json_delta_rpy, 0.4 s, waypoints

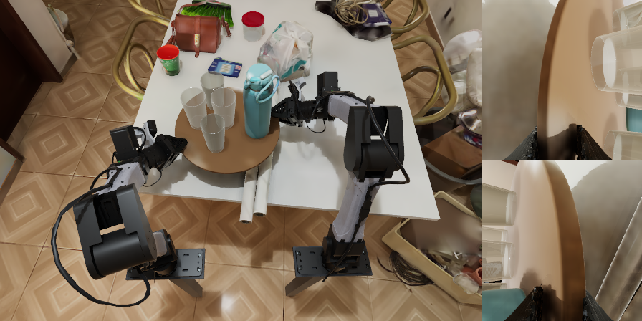R 429 -81 127, 22 89 -39, 20 -43 -88, 26. L 321 196 121, 66 -60 -45, 12 -52 85, 25. Camera -159 36 842, 50 -2 -86, -2 -100 1

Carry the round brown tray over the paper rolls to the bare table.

{"right": {"position": {"x": 24.0, "y": 73.3, "z": -21.4}, "rotation": {"roll": -4.1, "pitch": 0.5, "yaw": 6.8}, "grip": 0.00}, "left": {"position": {"x": -12.2, "y": 56.0, "z": -9.5}, "rotation": {"roll": -4.3, "pitch": 4.6, "yaw": 7.1}, "grip": 0.00}}
